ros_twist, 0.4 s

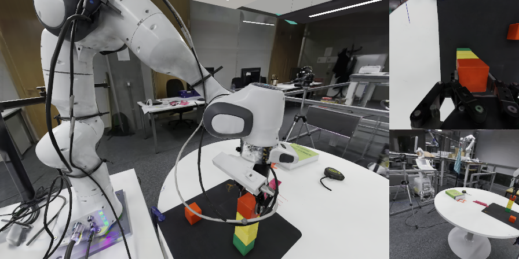R 416 -341 190, -1 0 -100, -7 100 0, 51. Camera 113 -578 575, 43 82 -37, 88 -48 -3

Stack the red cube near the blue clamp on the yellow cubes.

twist: {linear: {x: -0.002, y: 0.000, z: 0.004}, angular: {x: 0.00, y: 0.00, z: 0.01}}
gripper: {position: 0.086}
